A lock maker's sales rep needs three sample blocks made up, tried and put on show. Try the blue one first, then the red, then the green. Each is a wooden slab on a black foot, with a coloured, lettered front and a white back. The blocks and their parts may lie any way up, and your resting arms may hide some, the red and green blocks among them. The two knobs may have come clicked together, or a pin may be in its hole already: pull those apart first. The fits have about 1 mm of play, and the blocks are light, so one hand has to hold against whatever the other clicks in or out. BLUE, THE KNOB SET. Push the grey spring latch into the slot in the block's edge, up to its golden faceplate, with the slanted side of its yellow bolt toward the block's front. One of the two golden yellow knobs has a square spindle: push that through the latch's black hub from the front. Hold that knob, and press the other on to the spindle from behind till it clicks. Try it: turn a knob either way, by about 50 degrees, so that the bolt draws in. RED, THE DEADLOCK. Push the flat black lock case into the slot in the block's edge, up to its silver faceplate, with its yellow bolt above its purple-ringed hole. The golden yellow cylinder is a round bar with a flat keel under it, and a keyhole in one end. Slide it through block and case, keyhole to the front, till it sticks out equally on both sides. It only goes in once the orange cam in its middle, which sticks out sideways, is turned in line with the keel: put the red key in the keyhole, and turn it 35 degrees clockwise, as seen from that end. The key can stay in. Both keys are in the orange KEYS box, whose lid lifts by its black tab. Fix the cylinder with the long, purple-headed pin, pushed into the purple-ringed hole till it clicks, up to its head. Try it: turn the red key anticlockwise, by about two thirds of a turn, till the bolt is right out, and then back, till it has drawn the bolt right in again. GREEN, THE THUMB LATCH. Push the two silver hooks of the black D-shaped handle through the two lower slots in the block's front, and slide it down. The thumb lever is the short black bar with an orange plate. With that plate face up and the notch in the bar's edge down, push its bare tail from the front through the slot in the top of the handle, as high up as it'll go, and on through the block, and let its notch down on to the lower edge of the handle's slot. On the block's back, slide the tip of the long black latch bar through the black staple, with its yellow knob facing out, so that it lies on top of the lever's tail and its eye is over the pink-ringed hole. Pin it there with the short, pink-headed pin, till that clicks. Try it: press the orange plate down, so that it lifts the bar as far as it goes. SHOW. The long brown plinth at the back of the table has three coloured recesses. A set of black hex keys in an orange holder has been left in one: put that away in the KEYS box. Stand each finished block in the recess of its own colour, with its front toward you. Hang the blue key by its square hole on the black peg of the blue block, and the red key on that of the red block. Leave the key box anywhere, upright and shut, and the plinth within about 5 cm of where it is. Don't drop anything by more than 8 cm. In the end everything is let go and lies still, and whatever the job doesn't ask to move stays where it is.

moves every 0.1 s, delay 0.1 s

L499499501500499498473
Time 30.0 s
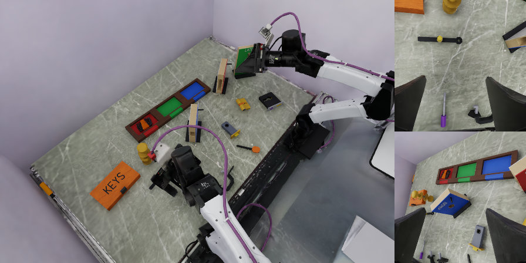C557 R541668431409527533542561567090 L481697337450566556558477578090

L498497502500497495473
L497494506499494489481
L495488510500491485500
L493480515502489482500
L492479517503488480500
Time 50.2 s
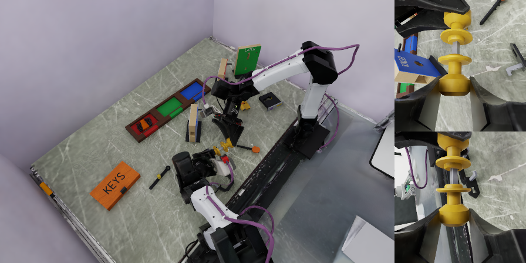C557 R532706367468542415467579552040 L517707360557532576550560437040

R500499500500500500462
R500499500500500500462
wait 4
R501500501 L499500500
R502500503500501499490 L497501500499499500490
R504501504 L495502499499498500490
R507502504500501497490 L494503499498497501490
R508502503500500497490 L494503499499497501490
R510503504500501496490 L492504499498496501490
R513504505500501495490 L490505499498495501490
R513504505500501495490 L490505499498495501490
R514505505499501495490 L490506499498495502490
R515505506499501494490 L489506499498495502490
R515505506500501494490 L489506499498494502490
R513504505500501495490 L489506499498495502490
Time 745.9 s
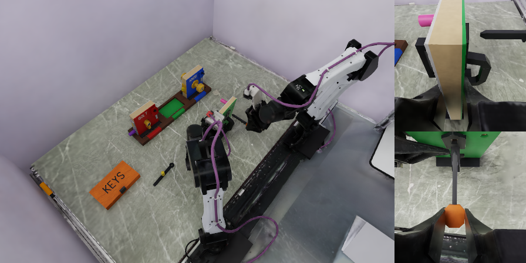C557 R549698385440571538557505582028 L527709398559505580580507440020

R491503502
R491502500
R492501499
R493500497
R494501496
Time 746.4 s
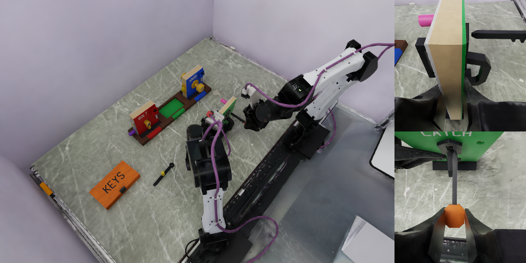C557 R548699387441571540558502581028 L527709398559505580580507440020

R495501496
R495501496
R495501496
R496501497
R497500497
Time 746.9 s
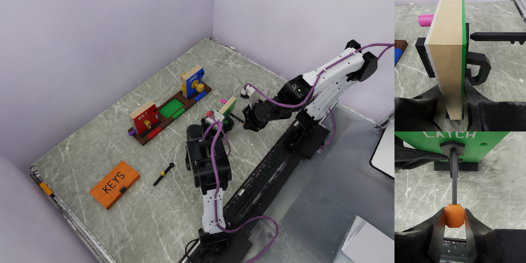C557 R547699387441571539557503582028 L527709398559505580580507440020

R498500498
R499499499
hold
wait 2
R500499500501501501506
hold
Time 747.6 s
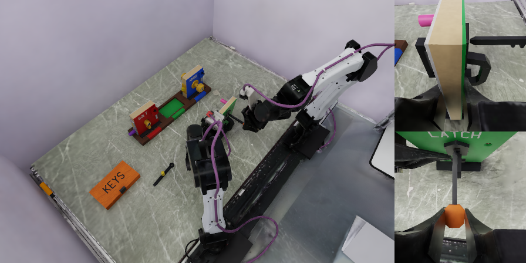C557 R546699386441571538556503583028 L527709398559505580580507440020

R500499502
R499499503
R498499504
R497499504
R496498505
R495498505
R495499504
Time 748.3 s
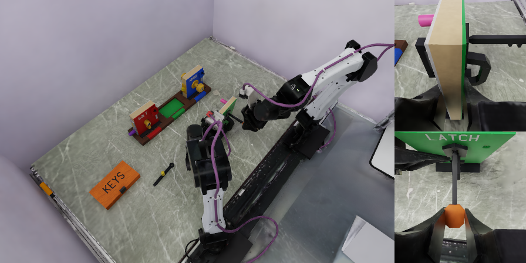C557 R546699387441571538557503582028 L527709398559505580580507440020

R494499503
R495499503
R496499502
R497499501
hold
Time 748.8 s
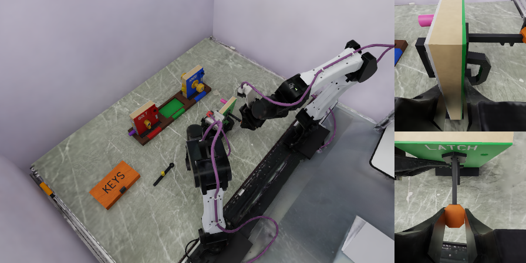C557 R544699388441570539557503582028 L527709398559505580580507440020

hold
hold
hold
R499500500
R498500501
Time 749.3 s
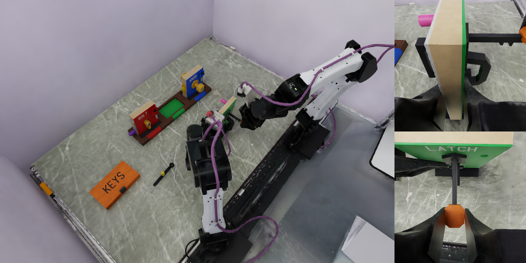C557 R544699389441570539557503582028 L527709398559505580580507440020

R495500503
R493499505
R490499507
R488499509
R487499509
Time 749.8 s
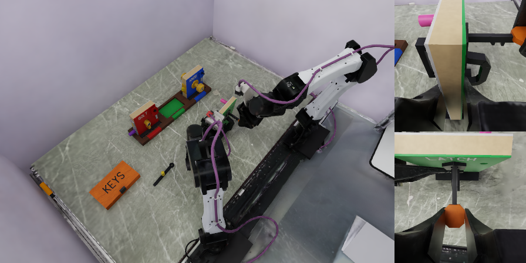C557 R542698390441570539558503582028 L527709398559505580580507440020

R487499509
R491499506
R493499505
R494499504
R493499505
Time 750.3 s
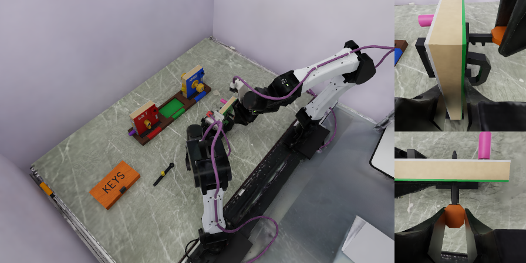C557 R538698394441570539558503582028 L527709398559505580580507440020

R494500504
R494500504
R495500503
R495499503
R496499502
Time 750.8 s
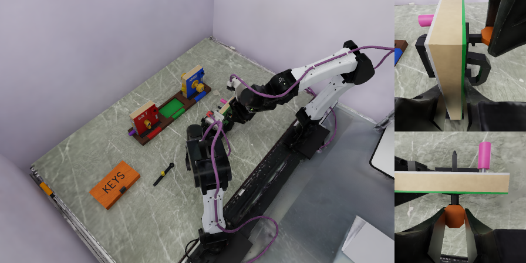C557 R535698395441570539557503582028 L527709398559505580580507440020

R498499501
hold
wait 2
R499501500
hold
R499503500
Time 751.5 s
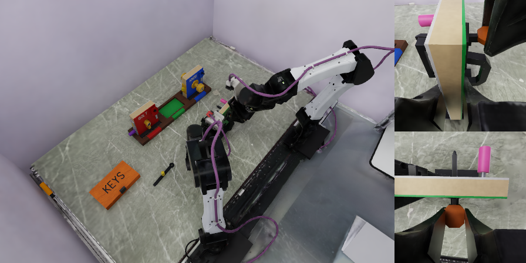C557 R535698396441570539557503582028 L527709398559505580580507440020

R500505499501500499500
R500507499
R501509500501500497500
R501508500
R502507500
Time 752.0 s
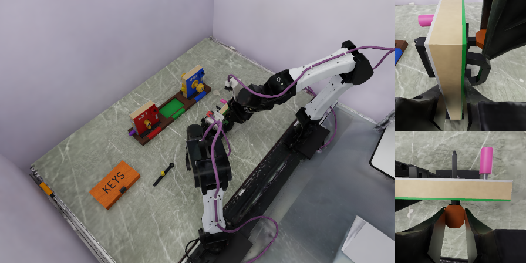C557 R534699396441571539557503582028 L527709398559505580580507440020

R502505500
R502504500
R502504500
R502504500
R502504500
R502504500
R502504500
R502503500
R502503501
R502503501
R502502501
R501502501
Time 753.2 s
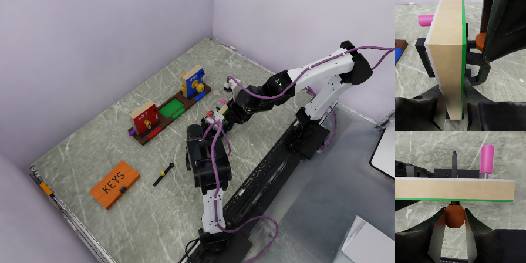C557 R534700396442571539557502582028 L527709398559506580580507441020

R501501501
R501501501
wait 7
R501501501500501499519
R501501501500501499519
R501500501500501500515
R501498500
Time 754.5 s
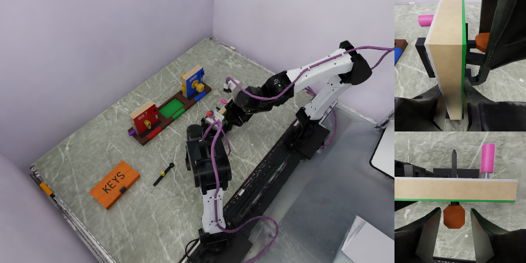C557 R534701396443572539557501582046 L527709398559506580580507441020

R501497500
R501497500
R501497501
R501497501
R500497500
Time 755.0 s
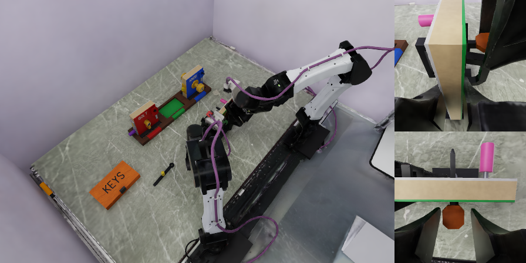C557 R534701396443572540558501582046 L527709398559505580580507441020

R500497500
R500497500
R500497500
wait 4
R501498498
R502495496500499500500
R508486498498500499500
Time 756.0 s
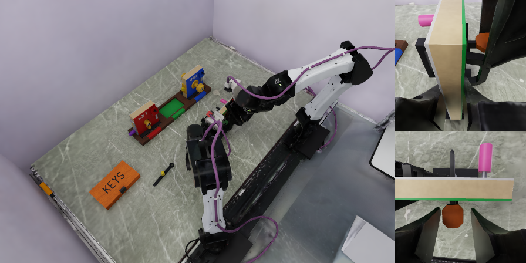C557 R535700396443572540558501581046 L527709398559505580580507441020

R512477498497500498500
R519469504491501496500
R524465508485501495500
R532469511479501493495
R538473510476500490495
